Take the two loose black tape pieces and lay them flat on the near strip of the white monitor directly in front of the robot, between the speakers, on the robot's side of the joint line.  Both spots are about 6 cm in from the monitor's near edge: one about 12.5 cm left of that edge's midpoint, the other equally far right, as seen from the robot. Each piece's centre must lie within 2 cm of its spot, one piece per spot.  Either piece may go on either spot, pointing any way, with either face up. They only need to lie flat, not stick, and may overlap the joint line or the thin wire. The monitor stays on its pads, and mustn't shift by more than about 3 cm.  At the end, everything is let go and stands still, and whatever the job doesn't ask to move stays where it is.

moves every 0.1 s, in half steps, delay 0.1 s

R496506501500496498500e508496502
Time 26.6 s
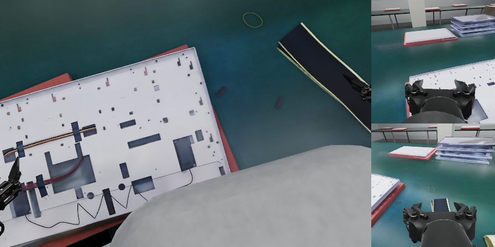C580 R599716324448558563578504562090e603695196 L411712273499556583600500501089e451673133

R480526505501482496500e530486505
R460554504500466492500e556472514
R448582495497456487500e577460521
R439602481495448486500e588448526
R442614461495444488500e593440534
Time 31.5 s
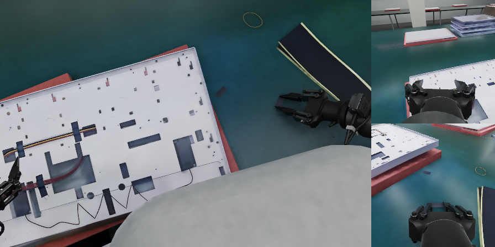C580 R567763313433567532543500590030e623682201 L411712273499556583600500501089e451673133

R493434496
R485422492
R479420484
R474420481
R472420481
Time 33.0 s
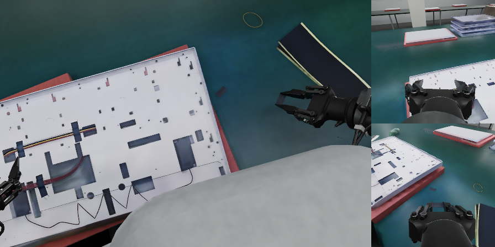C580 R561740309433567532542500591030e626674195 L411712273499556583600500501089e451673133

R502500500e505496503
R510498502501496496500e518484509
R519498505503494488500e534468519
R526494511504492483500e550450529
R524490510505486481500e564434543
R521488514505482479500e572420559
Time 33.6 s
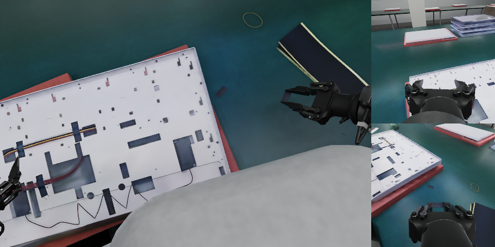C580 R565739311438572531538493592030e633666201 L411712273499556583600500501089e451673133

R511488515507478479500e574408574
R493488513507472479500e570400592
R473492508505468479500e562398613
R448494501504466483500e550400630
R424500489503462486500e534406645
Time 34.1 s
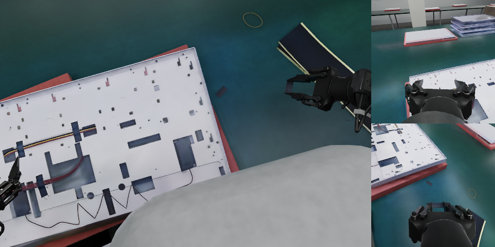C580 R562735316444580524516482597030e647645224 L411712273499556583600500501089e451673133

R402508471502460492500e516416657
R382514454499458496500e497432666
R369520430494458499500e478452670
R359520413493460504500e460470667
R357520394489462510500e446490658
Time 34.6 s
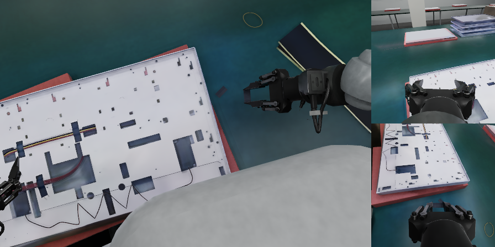C580 R530738303440580504482482597030e645631263 L411712273499556583600500501089e451673133

R358516374487462511500e434508646
R369510366484466513500e428522632
R377504364484470515500e424532613
R395498368484476513500e427538595
R411492377484480513500e432540576
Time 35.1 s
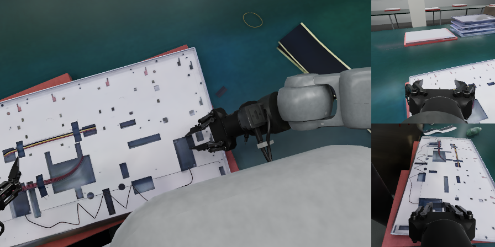C580 R503739277434573482463489592030e632633289 L411712273499556583600500501089e451673133

R430490394487482511500e442536558
R450492421490488508500e455530540
R469492451493492504500e471518524
R487496476e487508509
R496500493
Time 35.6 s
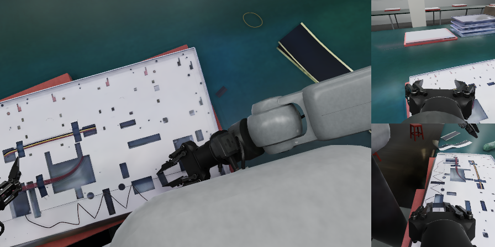C580 R492737261432567471455494589030e622640300 L411712273499556583600500501089e451673133

hold
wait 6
R502526500
R502550500
R503556497
R503548495
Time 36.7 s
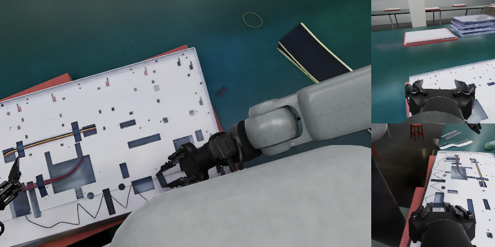C580 R492744261432567471456493589030e620642301 L411712273499556583600500501089e451673133

R501532494
R503520497
R501510496
R500508498
R500504498500500502514
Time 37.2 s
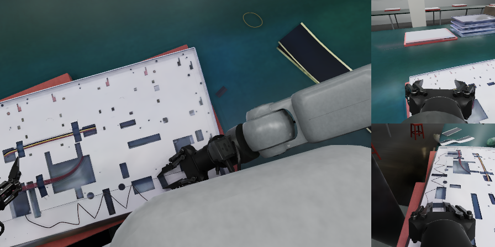C580 R492748261432567471455494589030e618645302 L411712273499556583600500501089e451673133

R500502498500500500511
R502502499500500500508
hold
hold
hold
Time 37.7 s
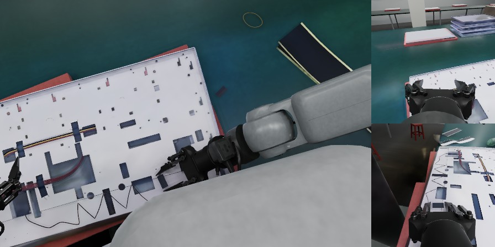C580 R492749260431567471455494589040e618645302 L411712273499556583600500501089e451673133

hold
R502490500
R502480500
R503446505
R505416512
R512398536
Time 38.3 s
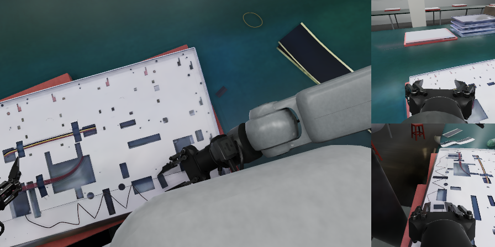C580 R493740260432567470455495589040e622640298 L411712273499556583600500501089e451673133

R524394553
R536406579
R543416591
R524452568504504501500
R505482536504506501500
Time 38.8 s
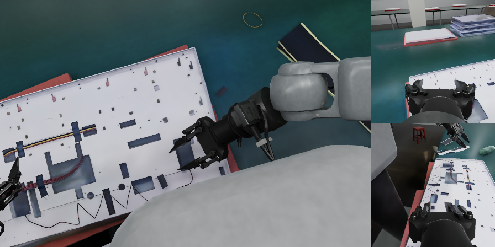C580 R501720275432567470455494589040e634630287 L411712273499556583600500501089e451673133

R500496506
hold
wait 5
R501504504e498500501
R507514522500496500500e494500509
R517528546499494498500e488502516
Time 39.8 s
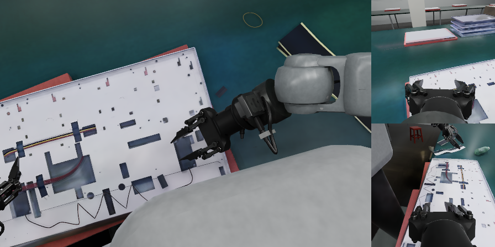C580 R502721278432566469454495589040e635629287 L411712273499556583600500501089e451673133

R529542573499492496500e484502523
R539548592499490496500e478504530
R551552608501488494500e473504532
R563552619502486492500e470504536
R572548623504486493500e468506537
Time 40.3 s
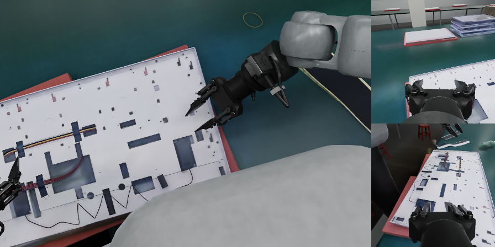C580 R513731297438568461445497583040e630630292 L411712273499556583600500501089e451673133

R580544623504486491500e466506537
R586538616505484489500e467508535
R586530610507484489500e467508533
R581524597506486491500e470506530
R573518578504488491500e473506524
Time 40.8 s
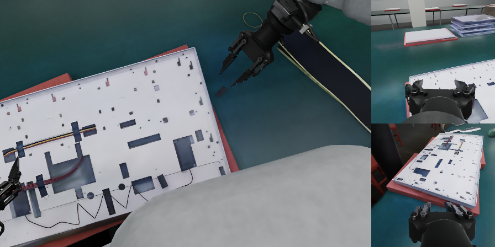C580 R534738324449574456433498574040e624631299 L411712273499556583600500501089e451673133

R555512559504492493500e479506517
R532508537503496495500e487504511
R513506516e492502506
R501504502
hold
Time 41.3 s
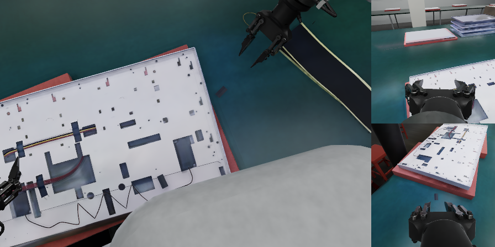C580 R542739332454577455430500572040e620632302 L411712273499556583600500501089e451673133

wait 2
R486522488500498500494
R475544475500498500494
R467556461498496500490
R466558456498496500493
R475540469498496500495
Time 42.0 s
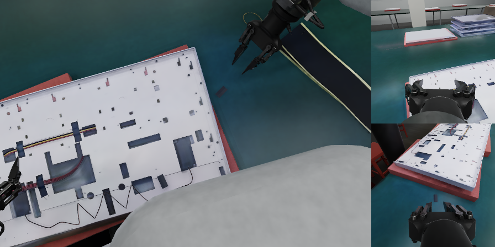C580 R536749327454577456429499571031e618635304 L411712273499556583600500501089e451673133

R479538470
R474544473500498500500
R475548467
R479544470
R485538478
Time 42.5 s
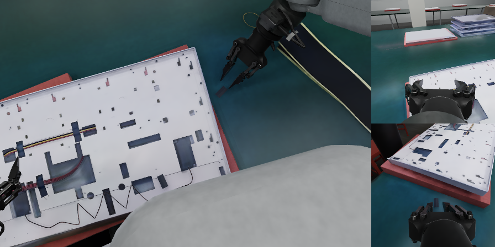C580 R530759321454577455428499570029e614639306 L411712273499556583600500501089e451673133

R493534486
R498524493
R500518498
R500514500
R500512498
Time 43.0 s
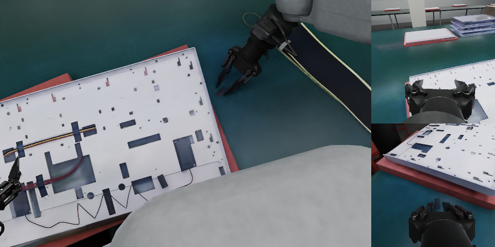C580 R529764320455577454428499570029e611642307 L411712273499556583600500501089e451673133

R500508498498498500494
R500508498498498500494
R500508498500500498488e501510496
R502506499500502498488e505508495
R502506499500502498488
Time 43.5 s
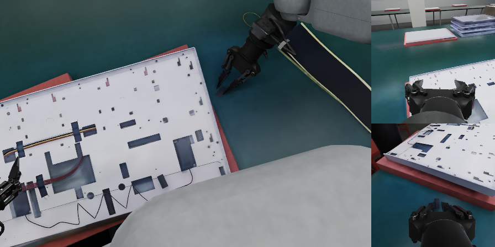C580 R529764320455576453427499569017e611643308 L411712273499556583600500501089e451673133

R504506499500500500490
R504506501500500500492
R504506501500502498492
R504506501500502498495
R504504501500500498504
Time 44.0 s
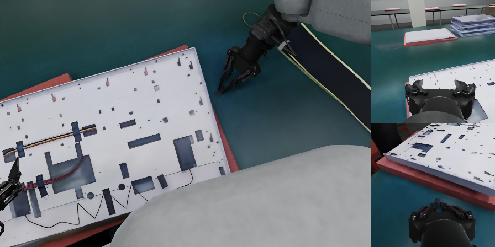C580 R529764320455576453428499569014e612643307 L411712273499556583600500501089e451673133

R504492501
R504482501
R502450499
R499426496
R496410493
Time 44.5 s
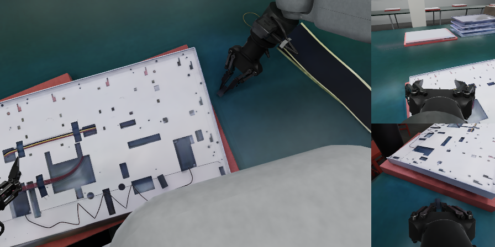C580 R530757318456577453427501569014e615639305 L411712273499556583600500501089e451673133

R494406490
R493404488
R493404488
R496438493
R498474500
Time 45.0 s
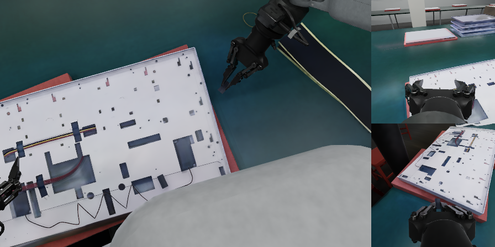C580 R528737315456577454428500569014e622632301 L411712273499556583600500501089e451673133

R500496500
hold
hold
R490498498500502502500e498500501
R459498492499502506500e487502511
R420502482498504508500e471508526
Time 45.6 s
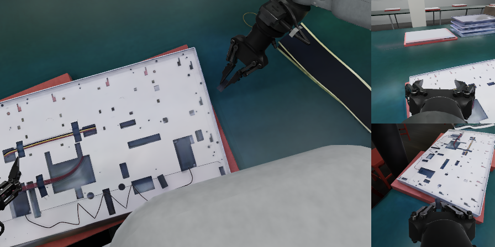C580 R526736316453576454429499570014e621631302 L411712273499556583600500501089e451673133

R380504468497504512500e451512539
R350504450496504516500e436518548
R331506433494506515500e421522552
R322508414493508513500e408528553
R318508397491508512500e396532552
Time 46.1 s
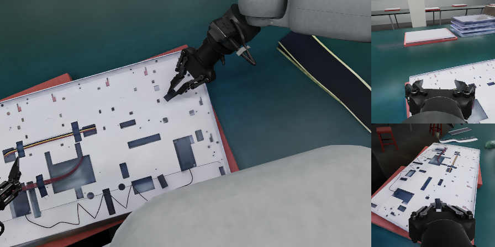C580 R488737307440569458437492577014e606635311 L411712273499556583600500501089e451673133

R323508377491506512500e387536548
R337510362492506508500e381538540
R354510352491506504500e379540531
R372508346493506502500e377542521
R392508345496504501500e382540512
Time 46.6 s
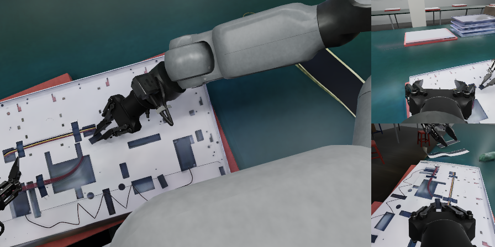C580 R449739279431562463447493585014e580643319 L411712273499556583600500501089e451673133

R415506345496502499500e386538502
R435504356e396534497
R454502373499498498500e411528492
R469500395e426524490
R480498417500498500500e445518490
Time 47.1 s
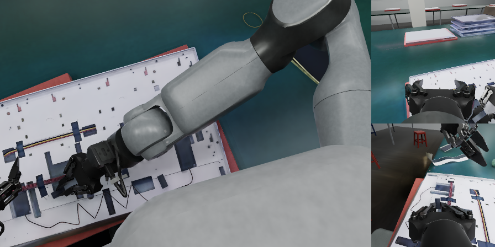C580 R433740250431563464450494586014e558651320 L411712273499556583600500501089e451673133

R490500448e467512494
R497500472e484506496
R499500489
R499500496
hold
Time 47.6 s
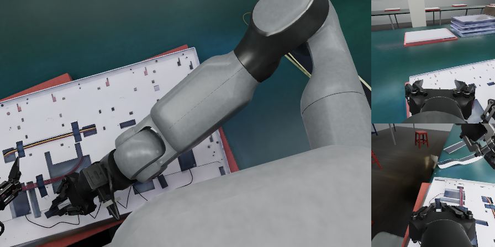C580 R432740244431563464450494586014e552652318 L411712273499556583600500501089e451673133

hold
hold
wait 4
R500516500
R500530498
R502536500
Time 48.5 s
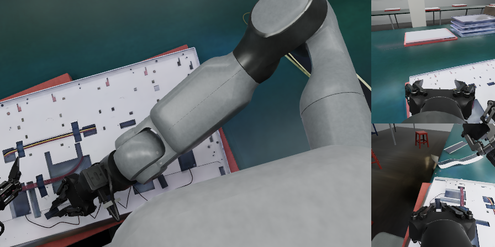C580 R432742243431563464449494586014e552654318 L411712273499556583600500501089e451673133

R502530500e514538487
R502522500e519540488
R501516502
R500512506
R499508506
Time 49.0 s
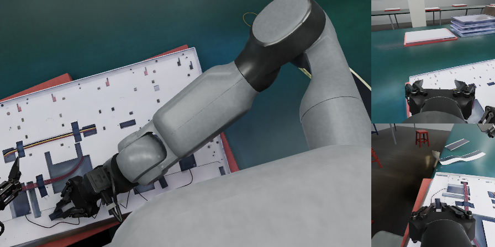C580 R432747242431563464449494586014e554660316 L411712273499556583600500501089e451673133

R499506506500500500514e512518495
R501504504500500500511e512516495
R500502506500502500508
R500500506
hold
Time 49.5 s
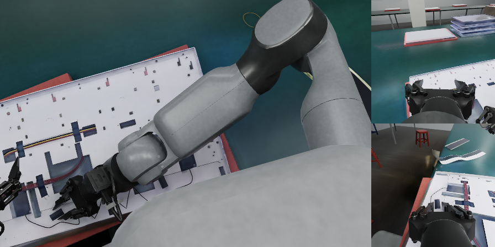C580 R432748243431563464449494586024e555662315 L411712273499556583600500501089e451673133

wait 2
R500490500
R500480500
R505456505
R511438513e532482510
R523426531e554468516
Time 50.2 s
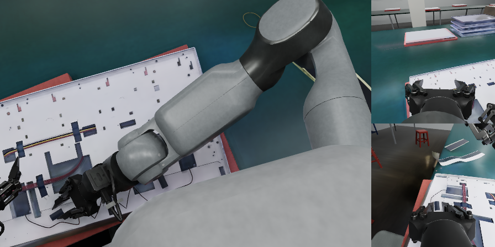C580 R434741244432564464449494586024e559658317 L411712273499556583600500501089e451673133

R535424542
R545426552
R546426555
R528456538
R508484518
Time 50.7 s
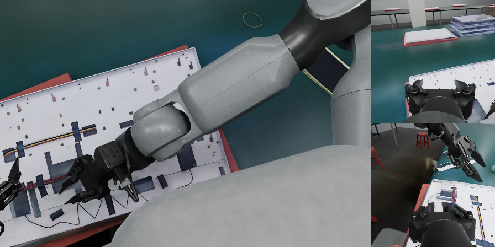C580 R442724253431563464449494586024e571649320 L411712273499556583600500501089e451673133

hold
hold
hold
hold
hold
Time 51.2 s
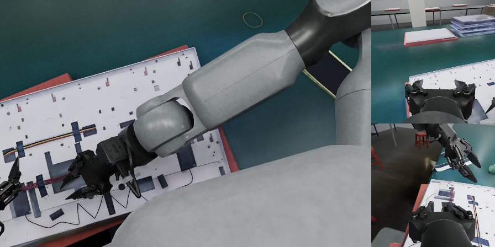C580 R443724253431563464449494586024e573647320 L411712273499556583600500501089e451673133

hold
hold
hold
hold
hold
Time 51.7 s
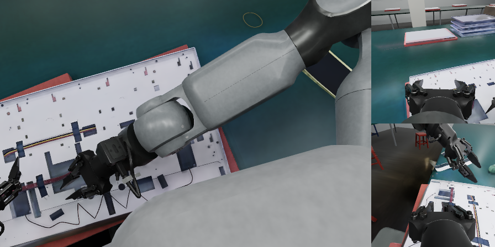C580 R443724253431563464449494586024e573647320 L411712273499556583600500501089e451673133

hold
hold
hold
hold
hold
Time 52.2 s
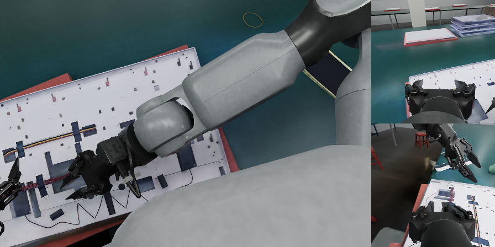C580 R443724253431563464449494586024e573647320 L411712273499556583600500501089e451673133

done
